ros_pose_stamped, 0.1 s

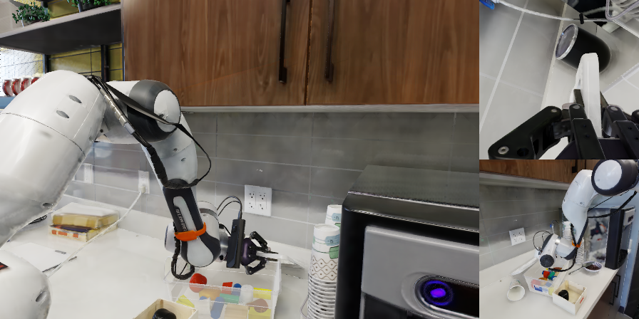R 731 -43 141, 71 -65 -26, -47 -18 -86, 14. Camera -70 -408 545, 84 53 -11, 53 -85 3
pose: {position: {x: 0.7310, y: -0.0428, z: 0.1407}, orientation: {x: -0.480, y: 0.631, z: -0.600, w: 0.110}}
gripper: {position: 0.0139}

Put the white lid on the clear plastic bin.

pose: {position: {x: 0.7282, y: -0.0414, z: 0.1396}, orientation: {x: -0.481, y: 0.630, z: -0.600, w: 0.106}}
gripper: {position: 0.0002}
